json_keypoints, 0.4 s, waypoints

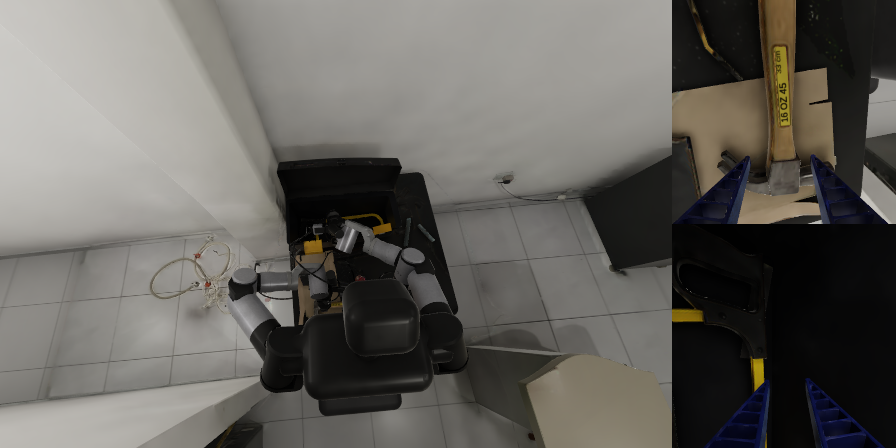R 557 75 120, 57 35 -75, 78 5 62, 33. L 173 113 58, -20 -10 -97, -98 5 20, 54. Camera 49 56 1369, 35 -1 -94, -9 -100 -2
{"right": {"points": [488.6, 33.3, 210.1, 535.7, 73.8, 104.0, 577.6, 76.3, 136.9]}, "left": {"points": [197.2, 125.0, 174.9, 136.5, 114.7, 65.5, 209.0, 111.0, 50.7]}}

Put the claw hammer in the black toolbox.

{"right": {"points": [488.6, 33.4, 210.1, 535.2, 73.8, 103.7, 578.0, 76.3, 137.3]}, "left": {"points": [193.8, 122.8, 164.0, 132.3, 112.5, 54.8, 206.2, 108.6, 39.6]}}
